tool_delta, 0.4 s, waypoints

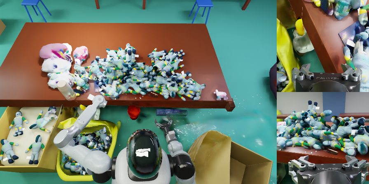R 202 1237 498, -23 29 93, 97 2 23, 101. L -344 1323 676, -19 88 44, 44 -33 84, 87. Camera 1673, 1 86 51, 100 -1 0

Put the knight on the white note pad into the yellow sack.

L504544445502498497501
